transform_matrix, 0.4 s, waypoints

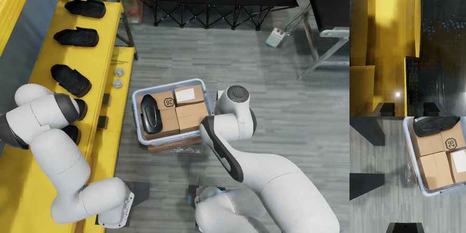R 356 -235 298, 2 -1 -100, 100 1 2, 0. L 400 637 36, 0 0 -100, 100 -3 0, 27. Camera 72 -49 1120, 33 2 -94, 6 -100 0
right matrix: -0.008 1.000 0.016 0.356 1.000 0.009 -0.011 -0.235 -0.011 0.016 -1.000 0.298; gripper: 0.000
left matrix: 0.030 1.000 -0.004 0.400 1.000 -0.030 0.003 0.637 0.003 -0.004 -1.000 0.036; gripper: 0.027

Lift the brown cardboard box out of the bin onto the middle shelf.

right matrix: -0.009 1.000 0.015 0.356 1.000 0.009 -0.012 -0.235 -0.012 0.015 -1.000 0.298
left matrix: 0.031 1.000 -0.005 0.400 1.000 -0.031 0.003 0.633 0.003 -0.005 -1.000 0.087; gripper: 0.029
